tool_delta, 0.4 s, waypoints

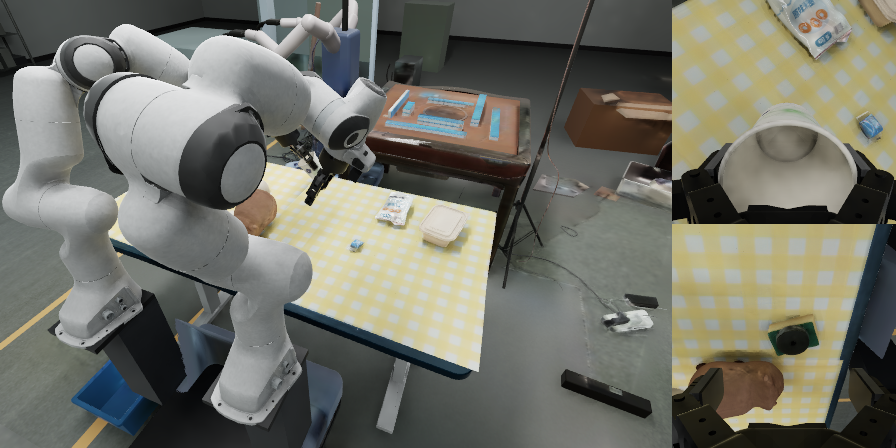R -54 534 813, -41 90 13, -38 -3 -93, 85. L -86 599 1093, 56 83 -1, 37 -26 -89, 67. Camera 825, 0 62 79, 100 0 0

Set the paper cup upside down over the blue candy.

R477457517499433497500 L460530437473550524499
